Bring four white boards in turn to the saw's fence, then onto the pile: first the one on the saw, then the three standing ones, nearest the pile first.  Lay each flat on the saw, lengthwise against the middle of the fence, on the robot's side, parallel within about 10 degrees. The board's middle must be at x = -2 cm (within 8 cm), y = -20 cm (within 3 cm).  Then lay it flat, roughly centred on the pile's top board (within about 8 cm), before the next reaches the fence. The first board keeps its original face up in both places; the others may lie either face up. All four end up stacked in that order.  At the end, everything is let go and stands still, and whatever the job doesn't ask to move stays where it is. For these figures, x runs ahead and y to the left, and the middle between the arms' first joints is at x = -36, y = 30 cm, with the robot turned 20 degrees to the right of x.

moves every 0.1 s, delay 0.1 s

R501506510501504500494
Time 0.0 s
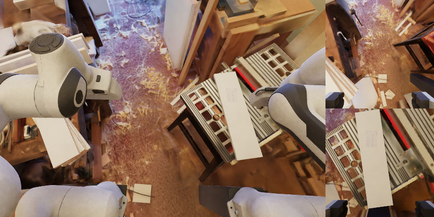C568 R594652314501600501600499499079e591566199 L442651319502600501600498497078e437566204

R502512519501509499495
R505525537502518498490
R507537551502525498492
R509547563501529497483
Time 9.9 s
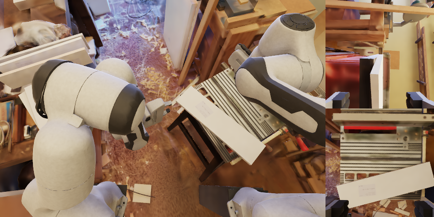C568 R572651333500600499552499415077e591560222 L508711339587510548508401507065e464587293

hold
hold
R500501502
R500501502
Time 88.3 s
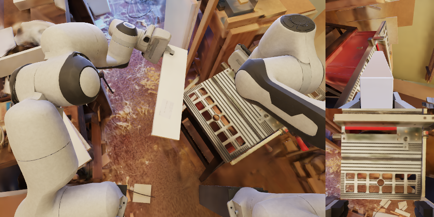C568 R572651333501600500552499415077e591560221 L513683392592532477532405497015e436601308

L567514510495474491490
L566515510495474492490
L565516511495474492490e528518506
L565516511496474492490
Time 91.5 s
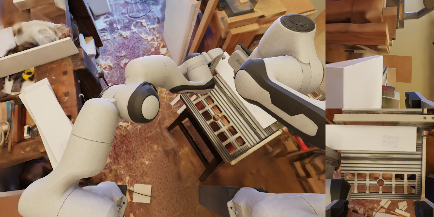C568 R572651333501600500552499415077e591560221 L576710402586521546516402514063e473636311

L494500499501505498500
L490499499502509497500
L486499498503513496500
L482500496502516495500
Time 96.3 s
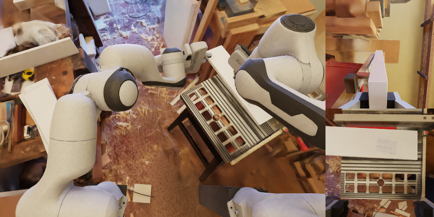C568 R572651333501600500552499415077e591560221 L559699401597509523508400505015e457623314

L496487489495503497490
L495488491496503497490
L495492492496502498490
L497497494
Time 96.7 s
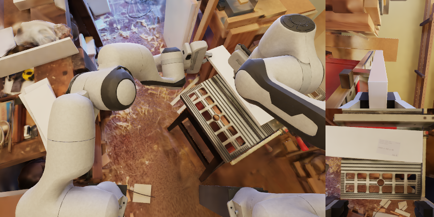C568 R572651333501600500552499415077e591560221 L559696400598507520505400508015e456622314

L499502496
L501503498
L502503500
L502502502
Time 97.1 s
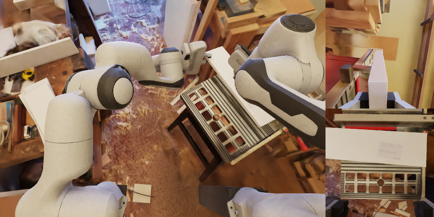C568 R572651333501600500552499415077e591560221 L558696398598507519505401510015e454619314

L502501503
L502501503
L502501503
L502501503
L502501503
L502501503
L502501503
L502501502
L502502502
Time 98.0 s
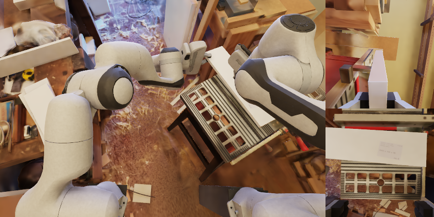C568 R572651333501600500552499415077e591560221 L558695398598507519505401510015e454620314

L501503501
L501503501
L500502501
hold
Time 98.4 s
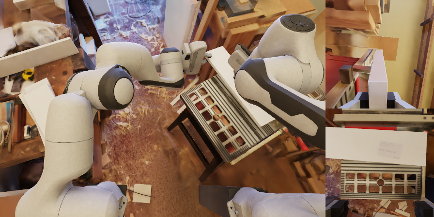C568 R572651333501600500552499415077e591560221 L558696398598507519505401510015e455620314

hold
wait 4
L494497499501502501490
L488495499501504501490
L477491498501509500490
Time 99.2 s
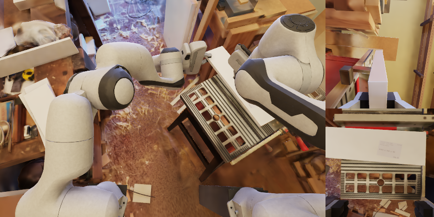C568 R572651333501600500552499415077e591560221 L558696399598507519505401509015e454621314

L466487498500512500490
L453482498498516500490
L444478498498518501490
L437475495498521501490
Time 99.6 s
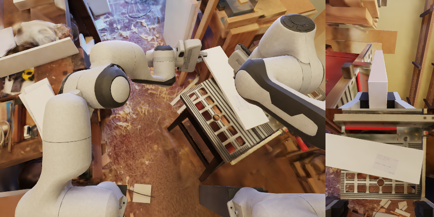C568 R572651333501600500552499415077e591560221 L550694399600505507505400507015e450620315

L434474493498522501490
L433474490498524502490
L434475488497524502490
L436477485498524503490
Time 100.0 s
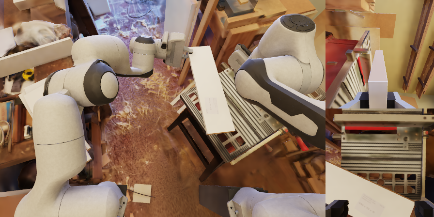C568 R572651333501600500552499415077e591560221 L531687397598504483505400505015e442618315

L437479482498524503490
L439481478499525503490
L439483475499525503490
L440485473499526504490
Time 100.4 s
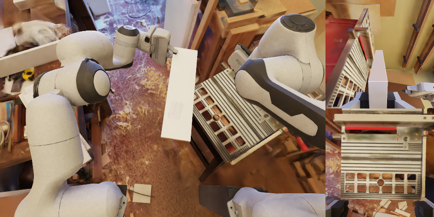C568 R572651333501600500552499415077e591560221 L512682391590506458508400502015e436618315

L440487471499526504490
L442489470499526504490
L442491469499525503490
L444493469500525502490
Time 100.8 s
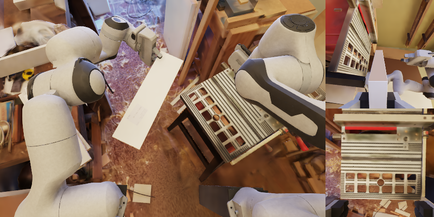C568 R572651333501600500552499415077e591560221 L495677381574510434512401499015e432619315

L445494468500525501490
L447495466500526501490
L449495465500526501490
L452495464500526500490
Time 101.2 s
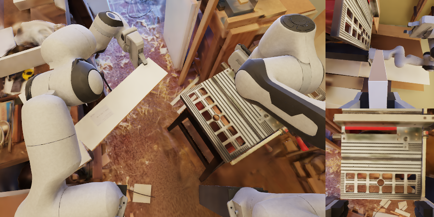C568 R572651333501600500552499415077e591560221 L478676371554511416513401495015e431620315

L454495463500526500490
L456495461500527500490
L458493459500528500490
L461490456500528500490
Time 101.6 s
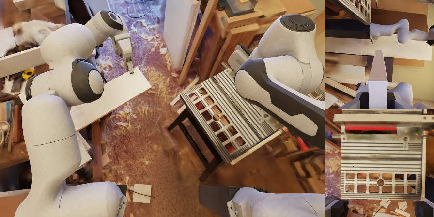C568 R572651333501600500552499415077e591560221 L464677361529512405511401491015e431619315

L462487453500528500490
L462486450499528500490
L461486448499528501490
L461488445498528501490
